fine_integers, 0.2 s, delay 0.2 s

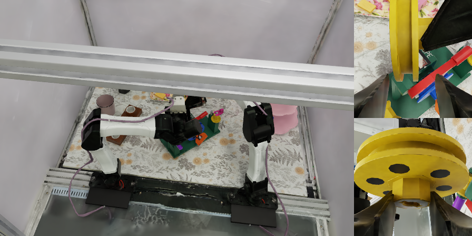R 270 17 266, -29 92 -25, 49 -8 -87, 32. L 213 33 271, 97 4 -23, 7 -99 12, 44. Camera -585 -59 1262, 62 8 -78, 13 -99 0
27017,1691,26593,-16908,-6815,-1061,3197,21343,3279,27108,24161,2047,19155,4418

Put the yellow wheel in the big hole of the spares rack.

27010,1688,26574,-16911,-6811,-1055,0,22401,3802,27376,24052,2179,19006,4404
